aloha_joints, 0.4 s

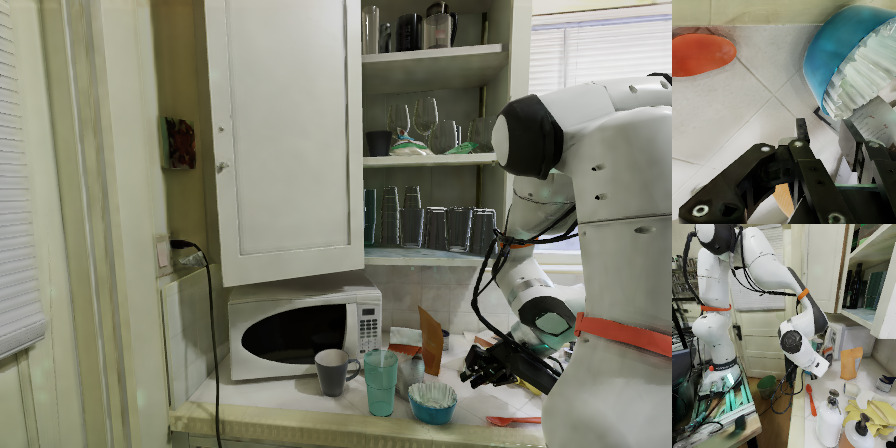R joints -16 10 -28 -144 83 135 -82, 412 -255 90, 61 29 -74, 35 74 58, 30. Camera -83 414 569, 86 -50 -10, -50 -86 -2
[-0.287, 0.173, -0.489, -2.518, 1.450, 2.355, -1.439, 0.34]

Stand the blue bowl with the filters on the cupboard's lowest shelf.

[-0.271, 0.164, -0.476, -2.554, 1.487, 2.376, -1.468, 0.34]
